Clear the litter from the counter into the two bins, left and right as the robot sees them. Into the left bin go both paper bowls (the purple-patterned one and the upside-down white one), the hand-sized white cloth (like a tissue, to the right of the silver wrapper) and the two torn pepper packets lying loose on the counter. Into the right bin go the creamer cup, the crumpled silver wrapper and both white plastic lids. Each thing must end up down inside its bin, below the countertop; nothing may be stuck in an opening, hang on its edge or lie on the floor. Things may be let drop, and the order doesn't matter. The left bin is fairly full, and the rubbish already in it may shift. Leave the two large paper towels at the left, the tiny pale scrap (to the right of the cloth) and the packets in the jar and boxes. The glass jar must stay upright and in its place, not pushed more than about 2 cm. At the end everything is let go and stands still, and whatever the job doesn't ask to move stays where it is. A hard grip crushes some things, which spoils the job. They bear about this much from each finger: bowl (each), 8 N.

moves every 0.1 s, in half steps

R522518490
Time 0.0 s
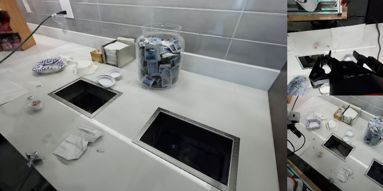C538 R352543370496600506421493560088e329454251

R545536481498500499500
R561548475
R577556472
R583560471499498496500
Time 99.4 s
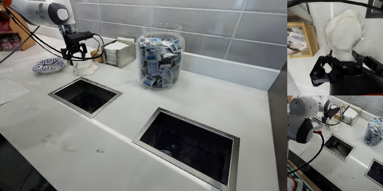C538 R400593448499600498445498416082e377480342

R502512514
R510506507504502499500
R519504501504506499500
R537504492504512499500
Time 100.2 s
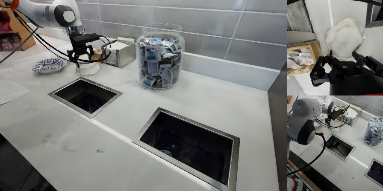C538 R412595444502600498435499424082e380481341

R550498463505532505500
R544496459505540505500
R548496449505550505500
R552494442505554503500
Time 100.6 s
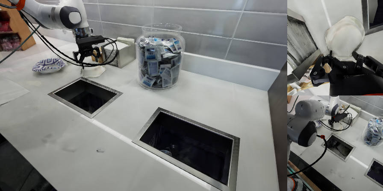C538 R421596440501600497422500438082e382480339

R550492432505556503500
R548492426507556502500
R541492416507556504500
R537492409507556504500
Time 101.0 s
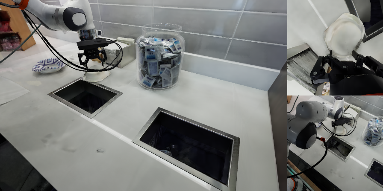C538 R431596431501600498408500461082e383477336

R519492426505540505500
R511492422505538503500
R508492417505538503500
R500492432507530502500
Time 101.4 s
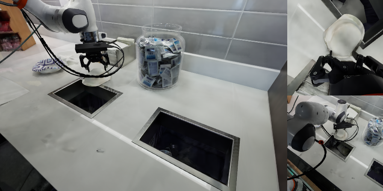C538 R436596421501600497402500479082e384473332

R501490421507530502500
R502490410507532502500
R497490424507526502500
R495490414507524502500
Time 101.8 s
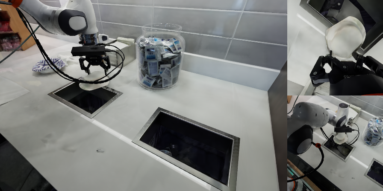C538 R439596411501600497400501492082e383469327

R491490407505524503500
R487492423505518503500
R482496405503516503500
R483494401505518503500
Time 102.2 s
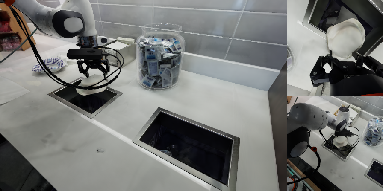C538 R441595401501600497400501501082e382465323

R482494420507514502500
R482478443507510502500
R480462466507506502500
R481418485506504500500
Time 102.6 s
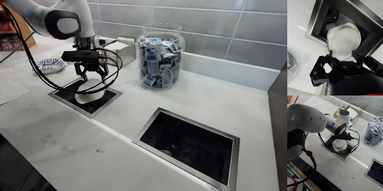C538 R441593394501600498400501505082e379461318

R482382488506504500500
R480398487
R480426487503502503500
R478464488504502505500
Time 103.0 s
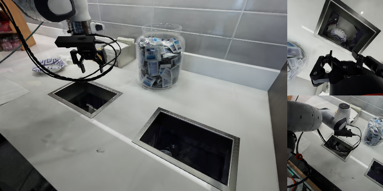C538 R441580394502600499400502505082e375457313

R478492488504502505500
R478504489504502505500
R481506491
R486500494
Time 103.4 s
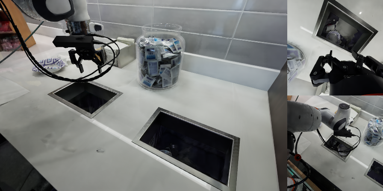C538 R439580393500600499400500507082e374456312

R491496496
R496492499
R500492500
R502496501
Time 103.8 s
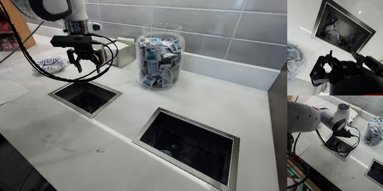C538 R438579393500600500400500507082e374455311

hold
R502504501
R502504501
R501504502
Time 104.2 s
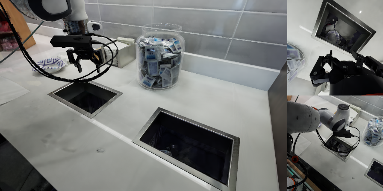C538 R438579392500600500400500506082e373455311

R501502504
R501502504
R503502503
R502502501
R502502501
R502502501
R502502501
R502502501
R502502501
R502502501
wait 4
R478490517500494500463
R452480528498490501463
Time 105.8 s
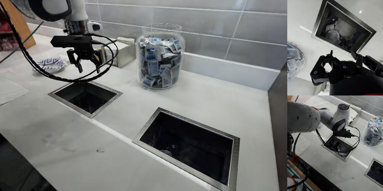C538 R438579393500600501400500505073e373455311

R428472541498486501466
R410472544498484501476
R403474540496484501487
R401478534496484499500
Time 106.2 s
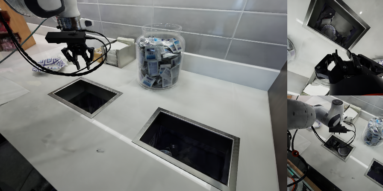C538 R426577402499600502400500496044e371455312

R430482516496490499500
R431484513496492499500
R429486512494492500500
R416486517493490498500
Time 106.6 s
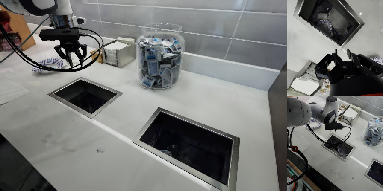C538 R417577408499600503401499489044e369455313

R432486509493492498500
R429484514495492497500
R429484514495490495500
R420484520495488495500
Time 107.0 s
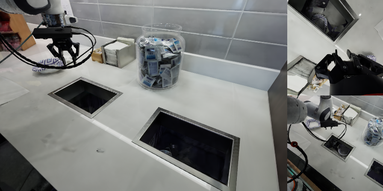C538 R406576413498600503402498483044e367455315

R439484511495492495500
R437484513495492495500
R438486517492490494500
R427486522492488494500
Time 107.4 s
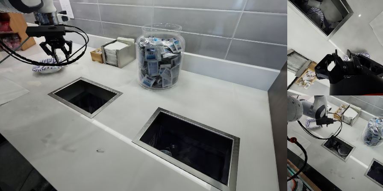C538 R395575418497600503403498477044e364455316

R444488516492492494500
R441492521494492493500
R441494525494490493500
R430496532494488493500
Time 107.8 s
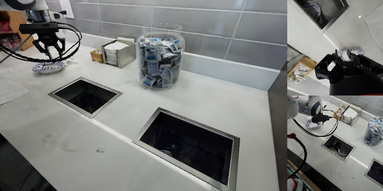C538 R385574423498600503404499470044e362455317

R446498523493492496500
R443498526493490496500
R444498528494490493500
R440498531494490493500
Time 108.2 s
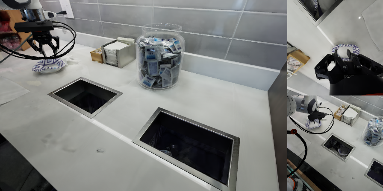C538 R375574428497600503407498464044e361456320

R447498525494492493500
R455508519494494493500
R470516512494498493500
R477522508494500493500
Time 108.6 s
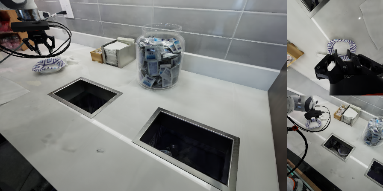C538 R367575432497600502408498460044e361458323

R483522507494500493500
R486518508494500493500
R488514508496502493500
R488512508496502493500
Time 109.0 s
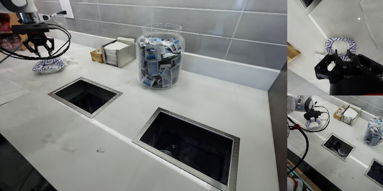C538 R365578433497600501408497460044e361459325

R489512505498502492500
R489512505498500492500
R491510505498502492500
R495506504498502494500
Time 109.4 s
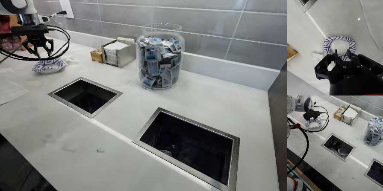C538 R363579434497600500409497459044e361460327

R499502502498502494500
R502500501498502494500
R502500501498502494500
R502500499498502492500
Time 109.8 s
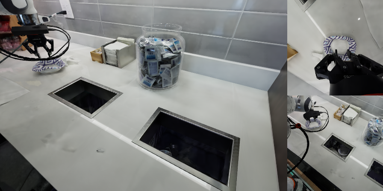C538 R363579434497600501409498460044e361461327

R501500498498502494500
R500524494
R502548491
R506564490
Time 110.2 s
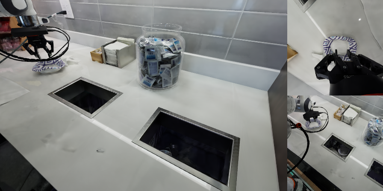C538 R363582434499600499408499460044e361462328

R507574490
R508566492
R510552491
R509534493
